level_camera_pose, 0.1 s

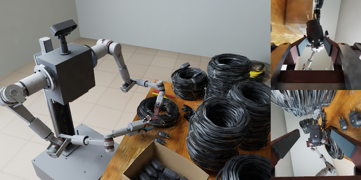R 119 932 1017, 82 21 54, -28 96 6, 77. L 123 936 1068, -23 -6 -97, 12 -99 3, 44. Base. Camera 1133, 0 56 83, 100 0 0
R530733504582521554472596506077 L531734517477494403512401503044 B500500500

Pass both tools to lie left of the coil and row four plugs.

R536736509581522554470595507078 L531734517477494403512401503032
